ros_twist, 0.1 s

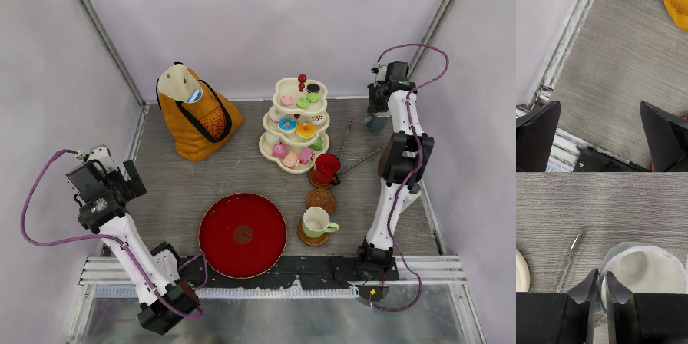R 560 -396 138, 62 2 -78, 3 -100 0, 7. L 178 418 248, 69 33 -65, 43 -90 -1, 86. Camera -185 -6 963, 50 4 -86, 1 -100 -4

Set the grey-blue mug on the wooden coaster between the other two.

right_twist: {linear: {x: -0.201, y: 0.149, z: 0.129}, angular: {x: 0.00, y: -0.03, z: -0.26}}
right_gripper: {position: 0.000}
left_twist: {linear: {x: 0.000, y: 0.000, z: 0.000}, angular: {x: 0.00, y: 0.00, z: 0.00}}
left_gripper: {position: 0.086}
